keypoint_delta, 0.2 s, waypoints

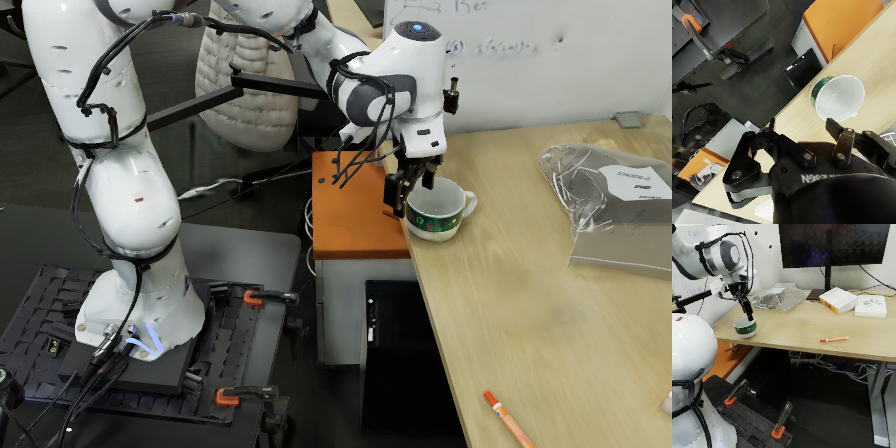R 141 837 886, 6 100 -1, 62 -3 78, 88. Camera 1001, 0 71 70, 100 0 0

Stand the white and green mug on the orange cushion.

R498503507500502505506499501
